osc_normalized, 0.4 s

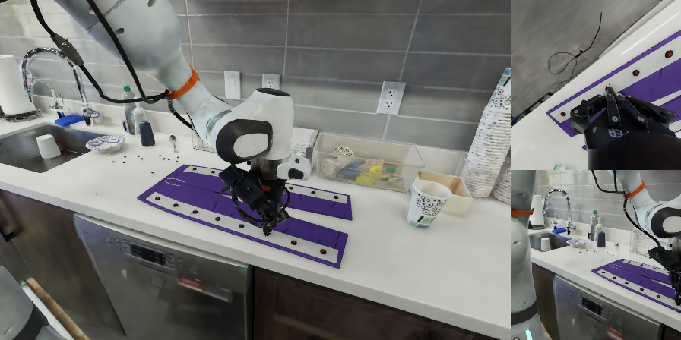R 476 -219 27, 0 0 -100, 41 91 0, 1. Camera 28 -467 481, 74 47 -49, 55 -84 1

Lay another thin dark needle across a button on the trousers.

[0.006, -0.005, 0.001, 0.000, 0.000, 0.000, 0.64]
